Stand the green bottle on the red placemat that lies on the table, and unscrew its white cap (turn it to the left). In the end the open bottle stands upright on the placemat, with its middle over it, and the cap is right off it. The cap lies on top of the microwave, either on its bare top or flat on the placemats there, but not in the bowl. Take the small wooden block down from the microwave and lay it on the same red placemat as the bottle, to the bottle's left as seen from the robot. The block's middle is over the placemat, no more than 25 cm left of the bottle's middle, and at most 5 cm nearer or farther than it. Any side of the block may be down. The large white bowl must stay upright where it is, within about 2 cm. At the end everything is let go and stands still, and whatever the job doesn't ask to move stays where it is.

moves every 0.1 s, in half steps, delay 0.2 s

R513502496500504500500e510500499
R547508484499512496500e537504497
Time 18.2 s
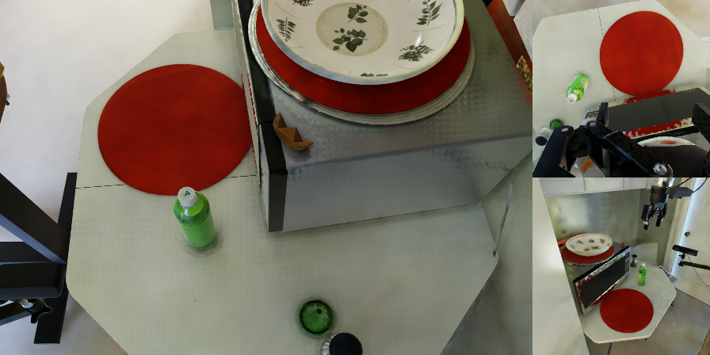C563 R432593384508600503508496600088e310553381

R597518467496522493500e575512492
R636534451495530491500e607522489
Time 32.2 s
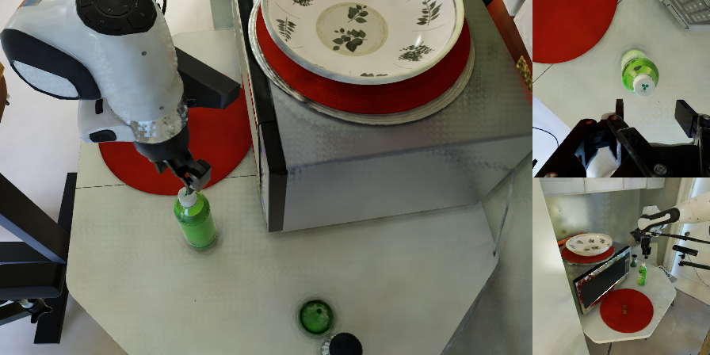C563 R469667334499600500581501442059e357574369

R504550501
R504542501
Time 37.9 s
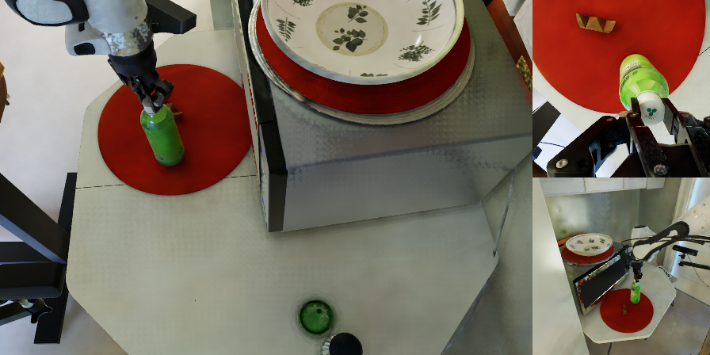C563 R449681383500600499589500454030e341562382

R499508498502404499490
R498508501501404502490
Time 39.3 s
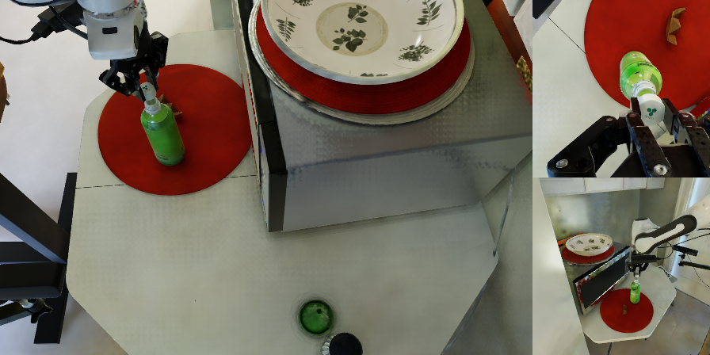C563 R449669383500600499564501577030e336560380

R502504501
hold
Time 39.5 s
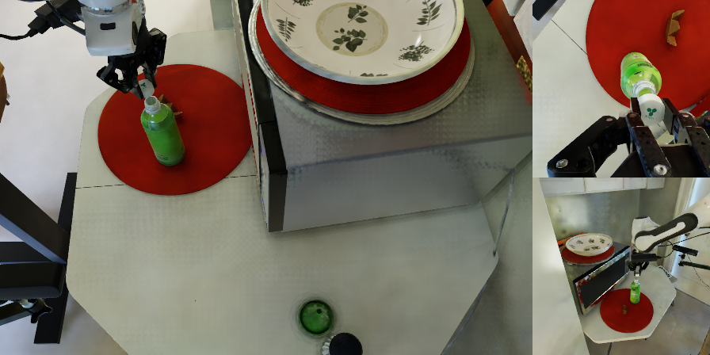C563 R448670383500600499564501577030e336560380

hold
hold
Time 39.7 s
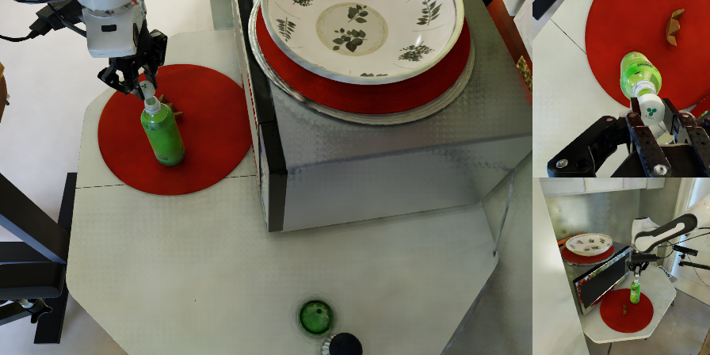C563 R449670383500600499564501577030e336560380

hold
hold
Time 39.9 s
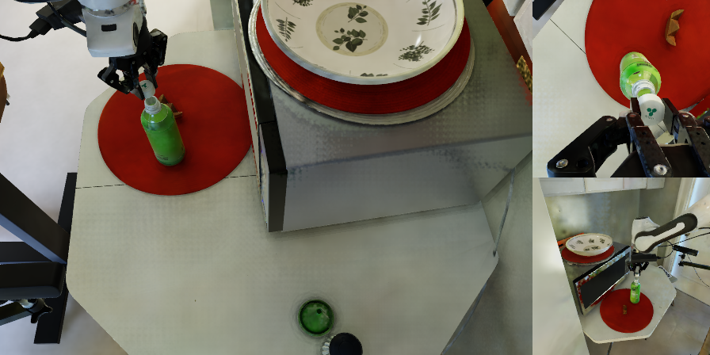C563 R448670383500600499564500577030e336560380

R519488488499498498490
R537478476498496494490
R548470467495494491490
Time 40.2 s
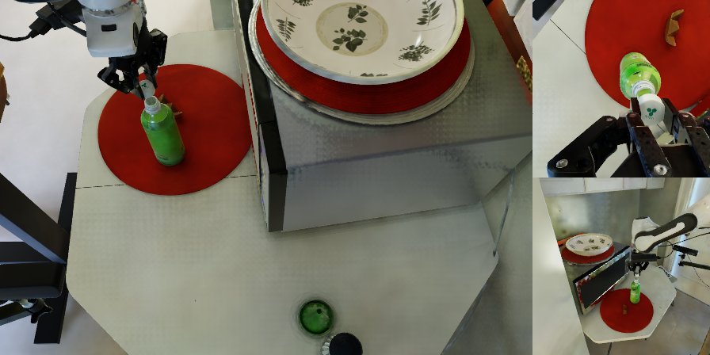C563 R450669383501600500563500577030e337560380

R548470465493494492490
R551468468493496492490
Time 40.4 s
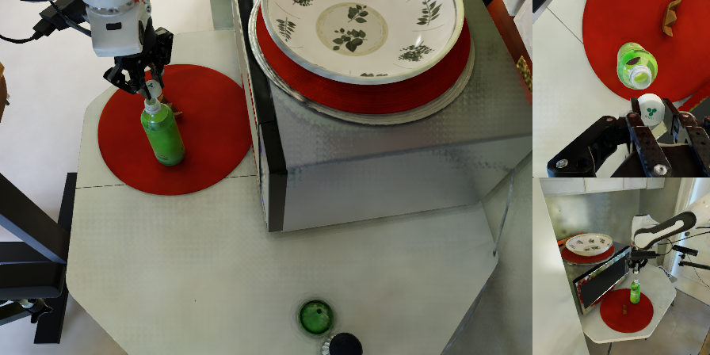C563 R455666379504600499562499579030e338561379

R550470466495496491490
R550470466495494491490
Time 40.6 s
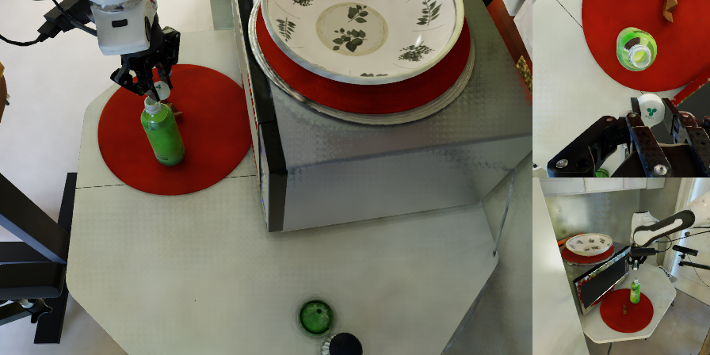C563 R460662376508600497560498580030e340562378

R550468466493494492490
R550468466493494492490
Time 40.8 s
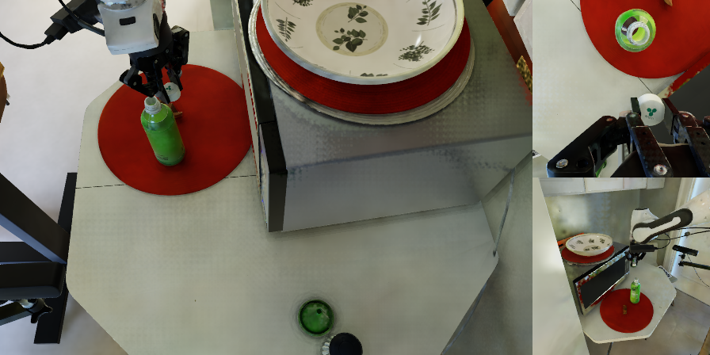C563 R465659372511599495558497581030e341563378

R550472466493496492490
R550470464493496492490
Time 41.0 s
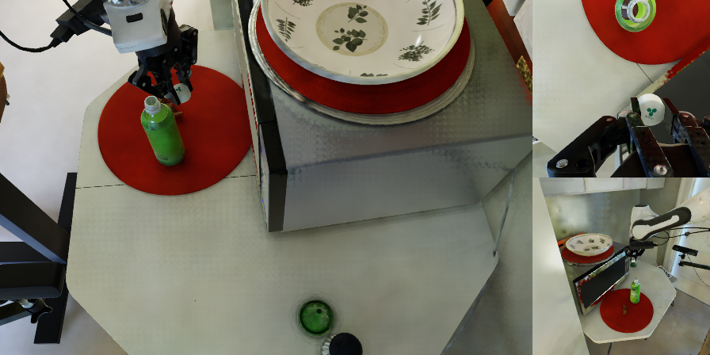C563 R470655369514599493556497583030e343564377

R552468466493494492490
R553470467495494491490
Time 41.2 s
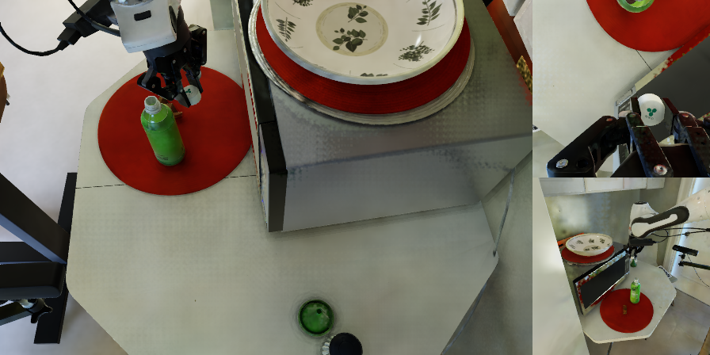C563 R476652365518598492555497583030e346565376

R553472467493496492490
R555478469494496493490
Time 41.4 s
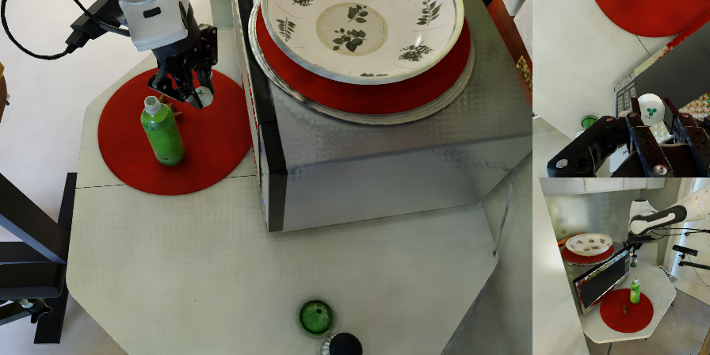C563 R481648362521597491553497585030e348567376

R558480472494496493490
R560486470496498495490
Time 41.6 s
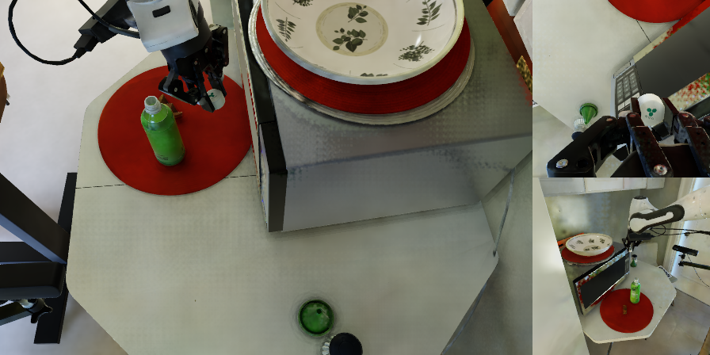C563 R487646359524596489552497586030e351569375

R562488471496498495490
R565496474496498495490
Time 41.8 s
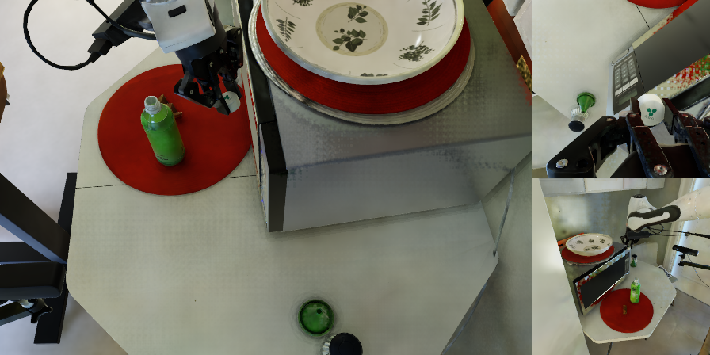C563 R493644356527596488551497586030e355573374

R566500476
R559506480497500497490
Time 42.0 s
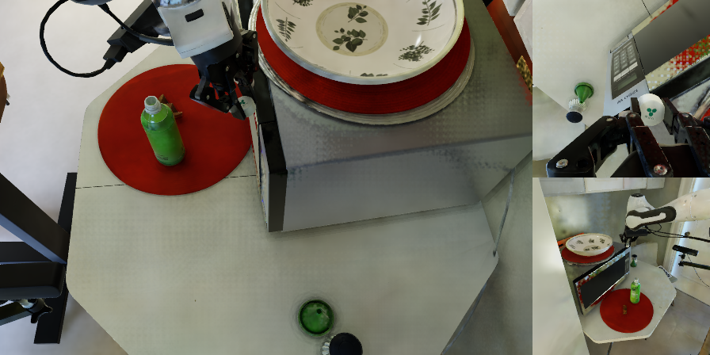C563 R499643353529595488550496586030e360577373

R552508484
R539508490498500499490
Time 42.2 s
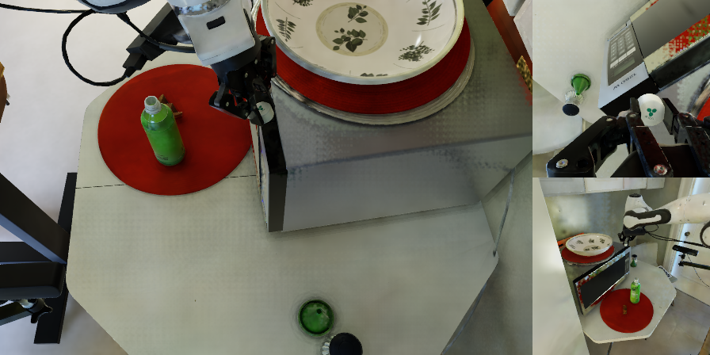C563 R506644351530595487550496586030e366583372

R527512494
R520514496
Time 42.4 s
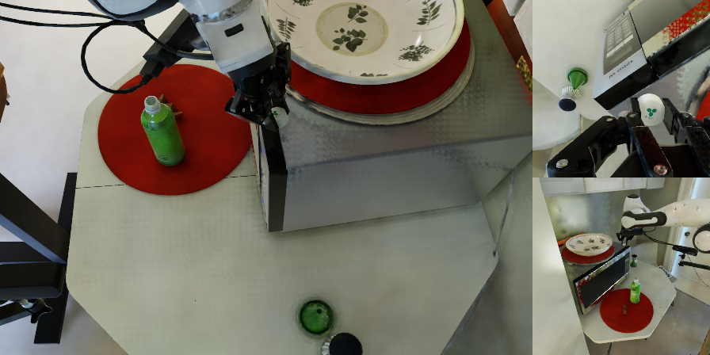C563 R510646350530594487550496587030e370588371

R516516497
R514514498498500499490
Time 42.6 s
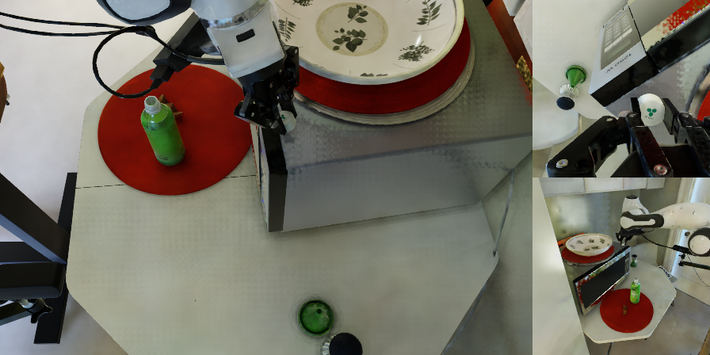C563 R512647349530594487550496587030e372592371

R510510499
R508510500
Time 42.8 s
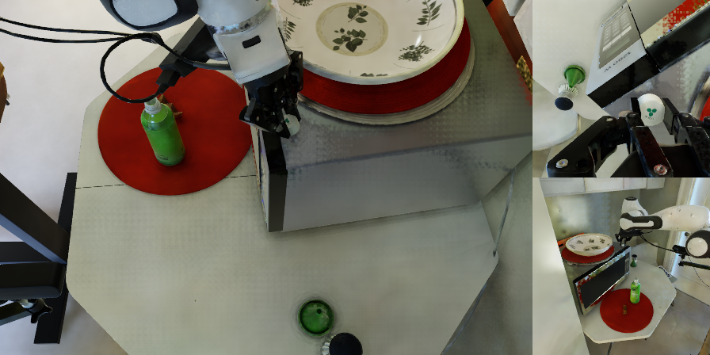C563 R513649349530594487550496587030e373594371

R508510500
R509514502
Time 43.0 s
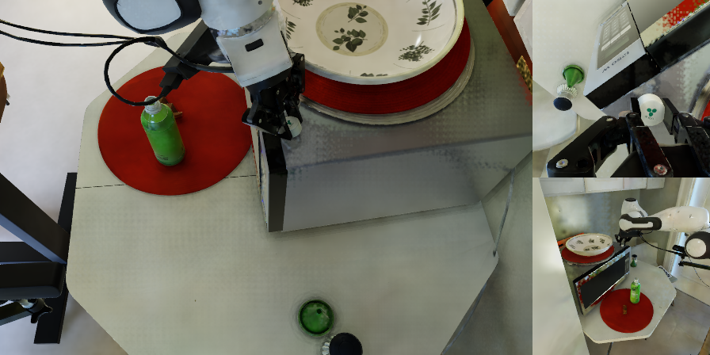C563 R514650349531594487550496587030e374595371

R506508500
R504502499498502499517
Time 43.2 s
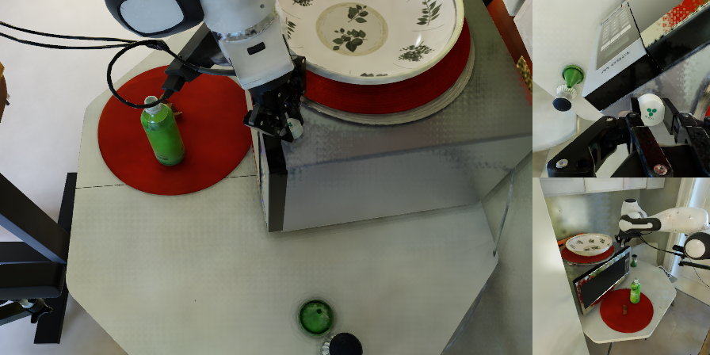C563 R514651349530594487550496587030e374596371

R502500499498502499517
R502500501498500499517
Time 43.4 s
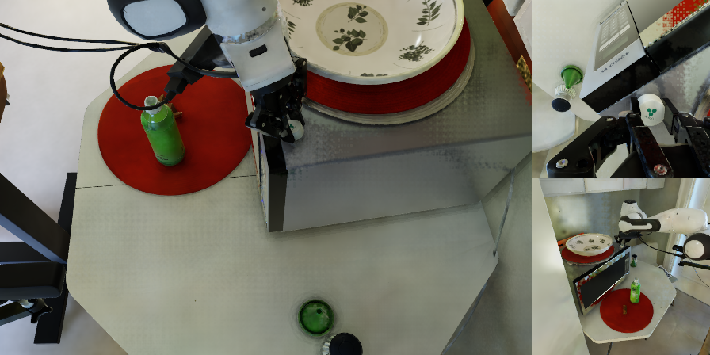C563 R515652349531594487550496586030e374596371

R502500501498500499510
hold
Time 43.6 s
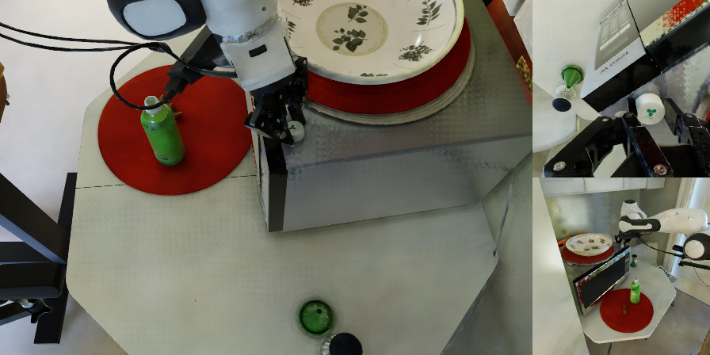C563 R515652349531594487550496586045e374596371

hold
hold
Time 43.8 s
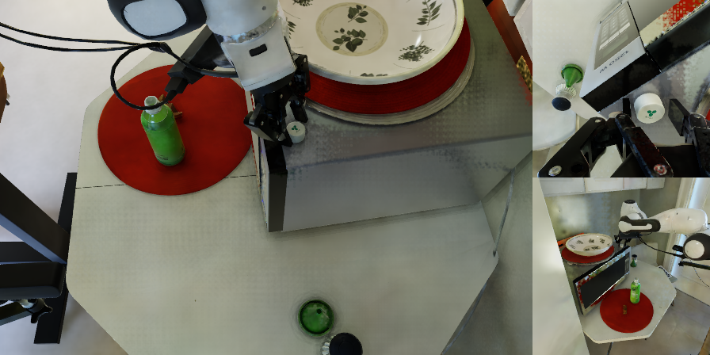C563 R515652349531594486550496586046e374596371

hold
hold
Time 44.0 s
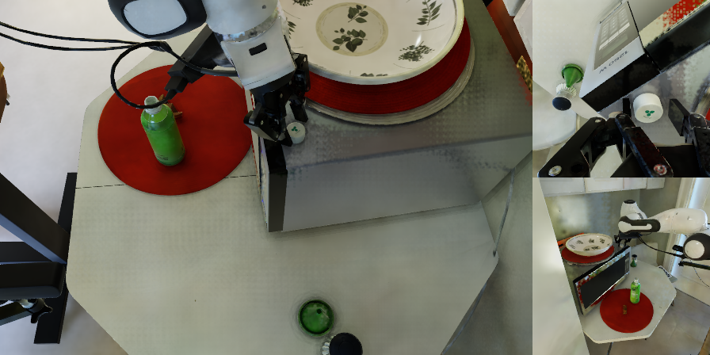C563 R515652349531594486550496586046e374596371

R490478503
R483456507
R464434507501500502512
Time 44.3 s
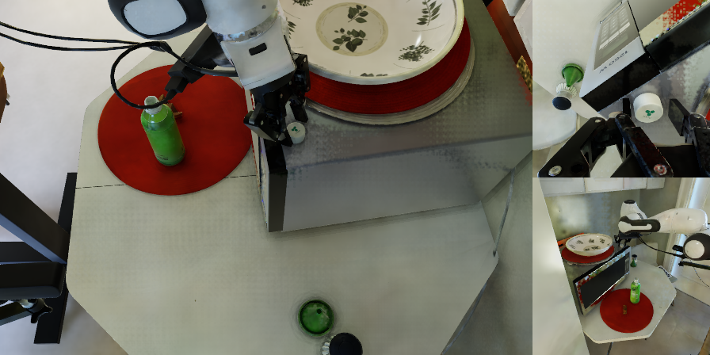C563 R515651349531594485550497586046e374595371

R449430505501500502512
R446436500501500502522
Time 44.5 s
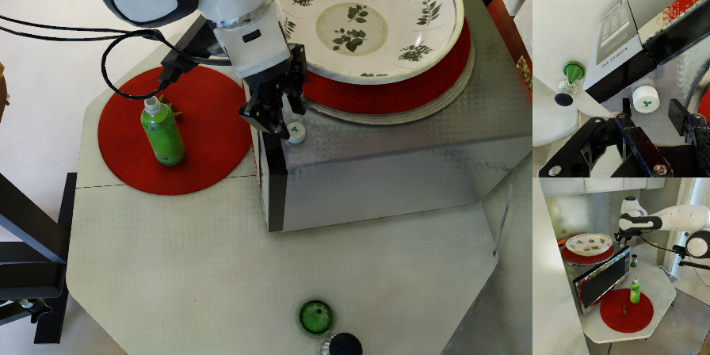C563 R512643350531594485550497586048e371590372

R447444497500500500513
R472476498500498500512
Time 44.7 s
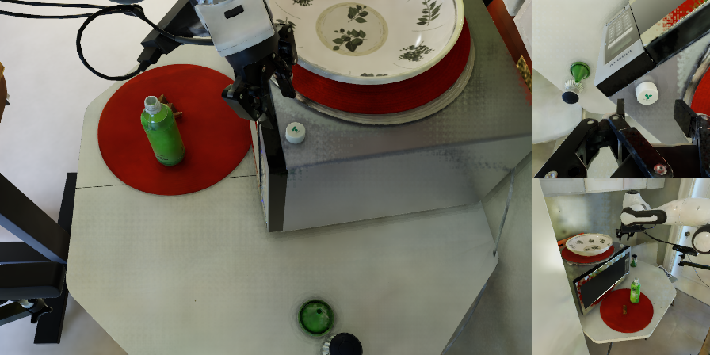C563 R506635350531594485551497586058e366583372

R492498500
R505510503
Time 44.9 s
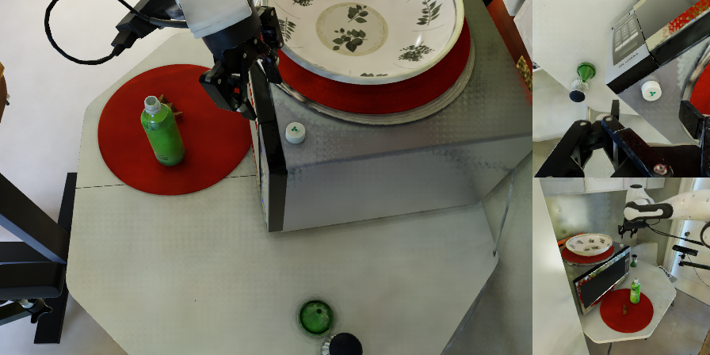C563 R501631349531594485551497586070e362579372

R505504503
hold
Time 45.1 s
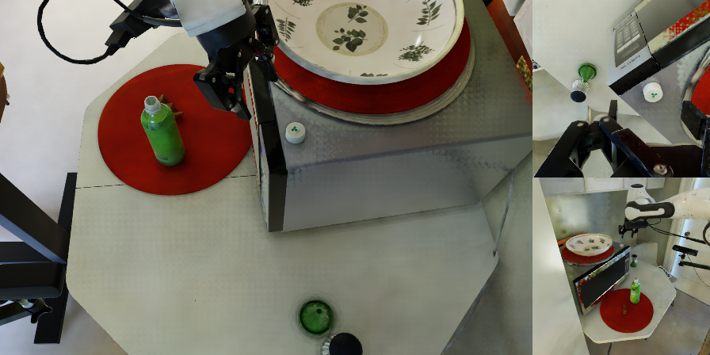C563 R502633349531594485550498586070e362578372

hold
hold
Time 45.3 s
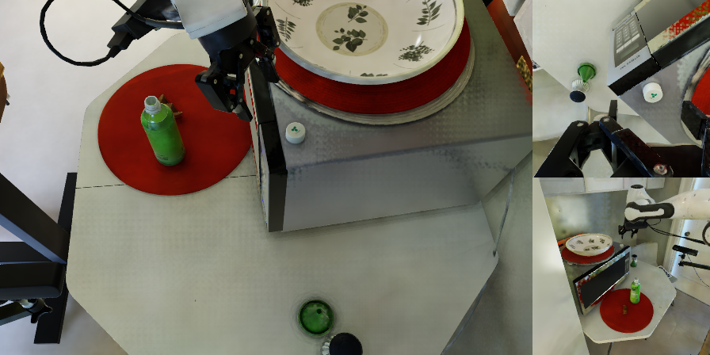C563 R502632349531594485550497586070e362578372

hold
hold
